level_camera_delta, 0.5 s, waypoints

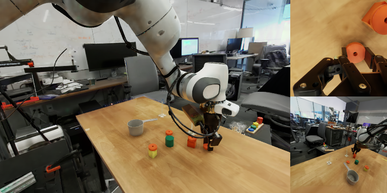R 243 409 514, -1 100 0, -6 0 100, 36. Camera 429, -2 32 95, 100 6 0

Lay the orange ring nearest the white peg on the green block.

R439414515500500500464
